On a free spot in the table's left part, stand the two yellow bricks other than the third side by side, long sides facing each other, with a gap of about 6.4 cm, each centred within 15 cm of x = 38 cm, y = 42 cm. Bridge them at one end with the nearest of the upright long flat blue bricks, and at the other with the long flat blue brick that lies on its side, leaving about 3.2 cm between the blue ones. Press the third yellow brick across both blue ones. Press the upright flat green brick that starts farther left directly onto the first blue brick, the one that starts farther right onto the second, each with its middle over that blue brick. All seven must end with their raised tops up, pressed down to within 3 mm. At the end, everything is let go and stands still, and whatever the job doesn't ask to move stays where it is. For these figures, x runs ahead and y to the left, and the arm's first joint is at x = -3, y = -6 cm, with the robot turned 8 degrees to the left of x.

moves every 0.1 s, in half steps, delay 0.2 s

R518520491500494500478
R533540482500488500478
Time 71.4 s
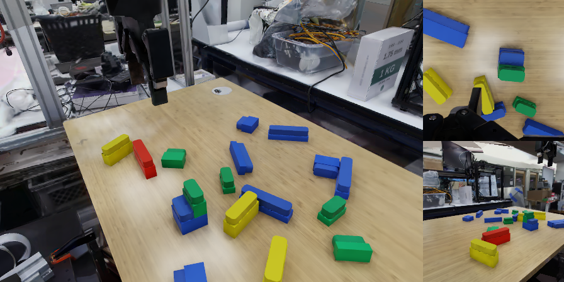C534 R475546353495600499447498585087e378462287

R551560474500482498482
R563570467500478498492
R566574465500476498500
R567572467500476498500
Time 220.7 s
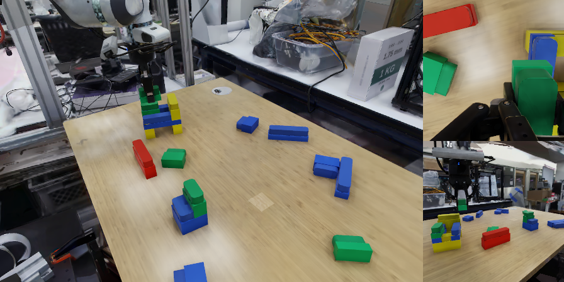C534 R450591448501600500475500597032e419472346

R490538543
R496536540
R500534538
R502532536
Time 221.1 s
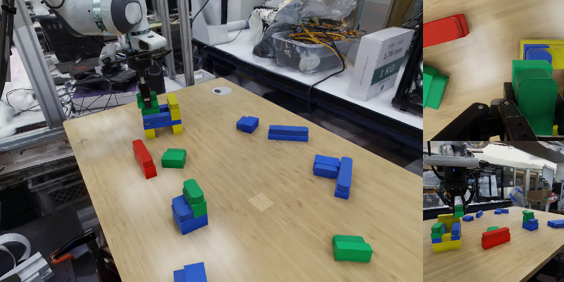C534 R447596450500600499476501597032e419474350

R502532534
R502530534
R502528534
R502528534
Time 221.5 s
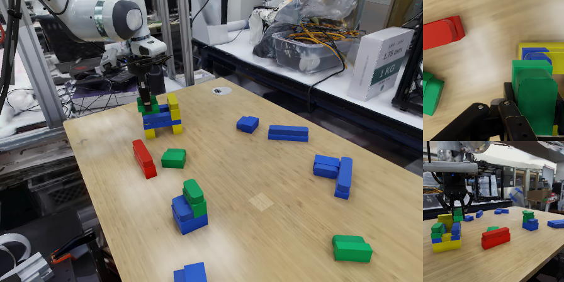C534 R447600451500600499477501597032e420476351

R501528532
R503522532
R503516532
R505510530
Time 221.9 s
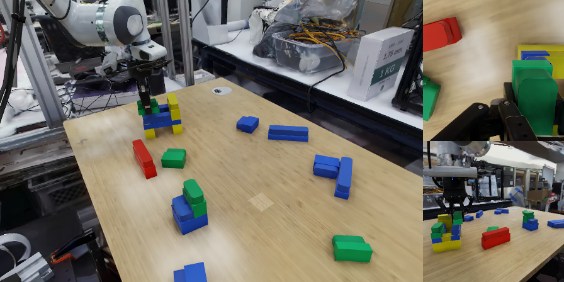C534 R446603452500600499477501597032e420477353

R505508530
R505508530
R503508526
R503508518
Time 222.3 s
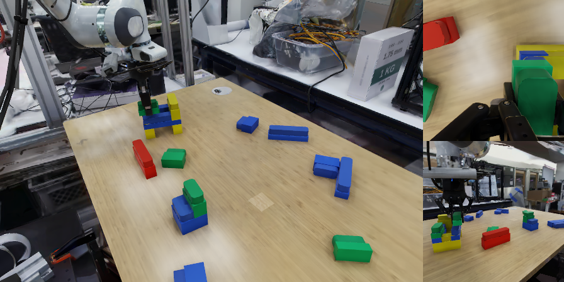C534 R447603453500600499477501597032e420478354

R500506510
R500502504
hold
R500496498
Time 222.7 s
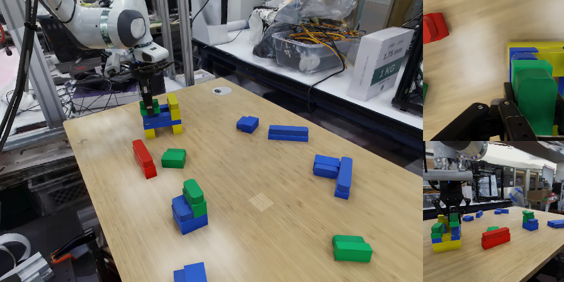C534 R447605456500600500477500597032e421480356

R500496496
R500496494
R500498494
R500498494
R500498494
R500498494
R500498494
R500498494
R500498494
R498498494
R498498496
R498498496
R498498496
R498498496
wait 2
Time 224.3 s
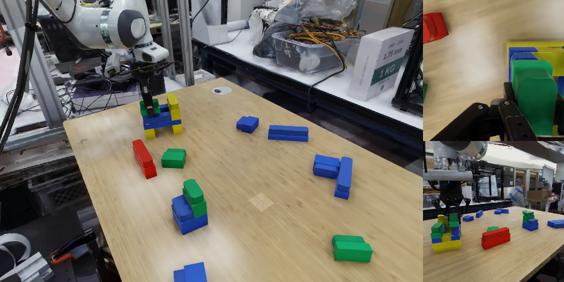C534 R447605456500600500477500597032e421480356

hold
R500506502
R500512502
R498518502
R498522502500498500490
R500522506
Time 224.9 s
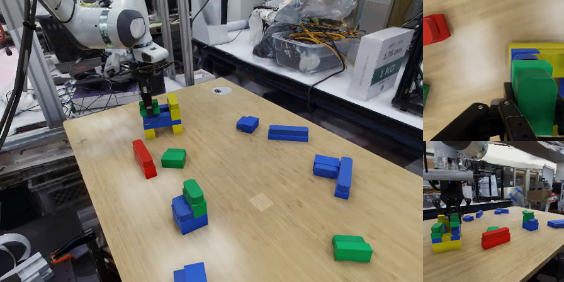C534 R447605455500600500477500597032e421479355

R500518508
R502516510
R503514512
R503512512
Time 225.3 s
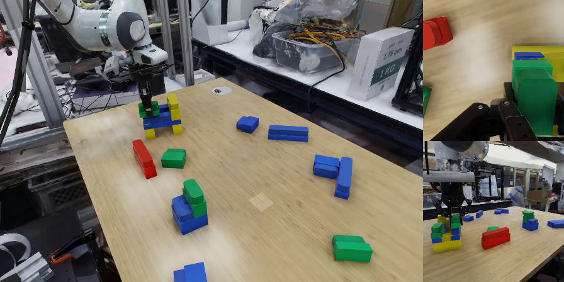C534 R446606454500600499477501597032e421480355

R503512512
R504512510
R504510510
R504504508
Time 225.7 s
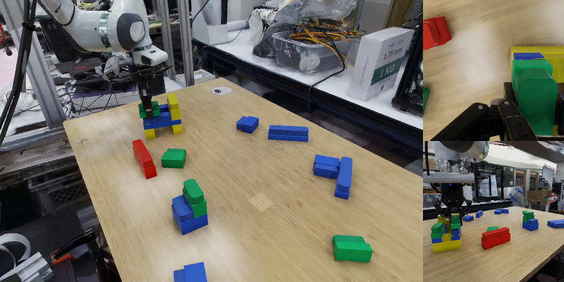C534 R446607454500600500477500597032e421480356

R504500508
R504496508
R502496504
hold
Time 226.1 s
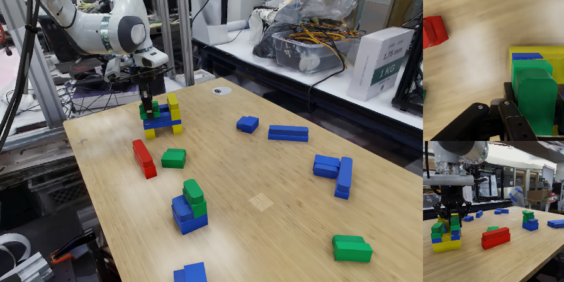C534 R446608455500600500476500597032e421481356

hold
hold
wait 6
R500504498
R502508500
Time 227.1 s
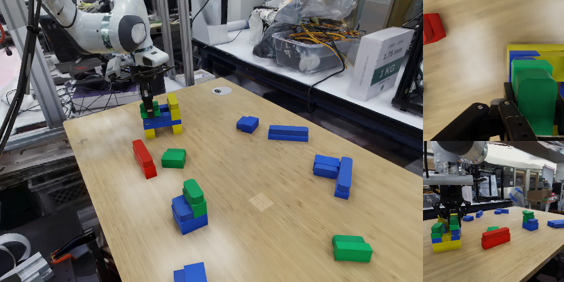C534 R447608456500600500476500597032e421481357

R502516500
R502522502
R502528504
R502528506
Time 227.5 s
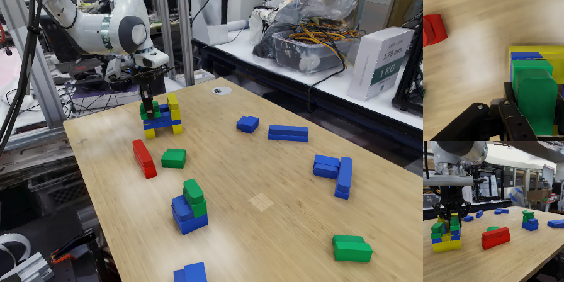C534 R446609455500600499476500597032e421481357

R504526506
R502530502
R502534502
R502532504
